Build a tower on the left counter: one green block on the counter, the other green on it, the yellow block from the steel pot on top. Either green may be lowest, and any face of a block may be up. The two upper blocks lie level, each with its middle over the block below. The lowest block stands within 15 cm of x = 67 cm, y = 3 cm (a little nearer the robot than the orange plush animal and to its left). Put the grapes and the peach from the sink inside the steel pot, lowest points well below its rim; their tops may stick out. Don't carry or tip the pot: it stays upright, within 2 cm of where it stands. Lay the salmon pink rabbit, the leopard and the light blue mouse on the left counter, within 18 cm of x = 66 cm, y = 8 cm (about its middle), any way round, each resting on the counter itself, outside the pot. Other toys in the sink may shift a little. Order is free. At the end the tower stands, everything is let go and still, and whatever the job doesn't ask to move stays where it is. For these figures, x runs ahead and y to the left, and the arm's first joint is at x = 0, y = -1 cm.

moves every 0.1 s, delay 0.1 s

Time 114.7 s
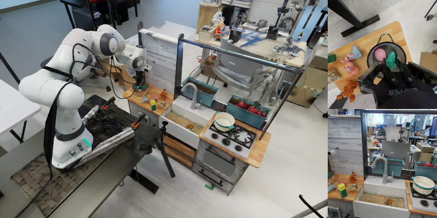C545 R448740544489599494447499585035e416604460

R500498498
R500498498
R500498498
R500498498
R499498498499499500514
R499498498499499500512
R499498498499499500512
R499498498499499500507
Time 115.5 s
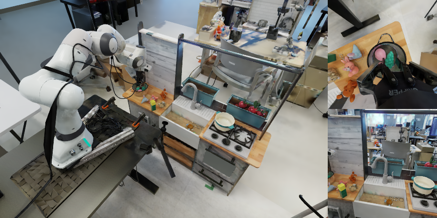C545 R448740544489599494447499585040e416604460

R499498499
R499499498
R499499498
R499499498
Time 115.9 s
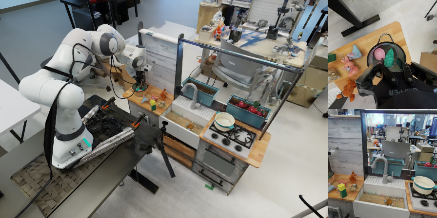C545 R447740544489599494447499584047e416604460

R500499498
hold
hold
R502491496
